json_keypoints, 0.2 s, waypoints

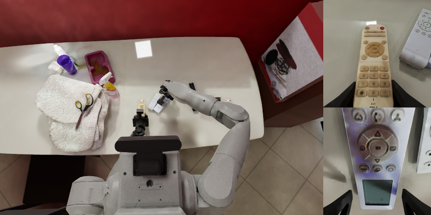R 597 -106 28, 14 -10 -98, 60 80 0, 64. L 450 86 30, 79 1 -62, 1 -100 -1, 44. Camera 79 -27 1302, 31 -2 -95, -2 -100 1
{"right": {"points": [579.9, -94.1, 145.7, 571.6, -139.7, 27.3, 621.9, -72.5, 27.7]}, "left": {"points": [355.2, 85.3, 103.8, 449.7, 54.3, 29.4, 449.3, 118.4, 29.8]}}

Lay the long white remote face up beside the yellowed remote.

{"right": {"points": [579.7, -93.6, 137.6, 583.7, -123.7, 19.5, 609.8, -88.5, 19.5]}, "left": {"points": [356.2, 85.3, 100.5, 451.9, 51.3, 27.6, 451.1, 121.3, 27.6]}}
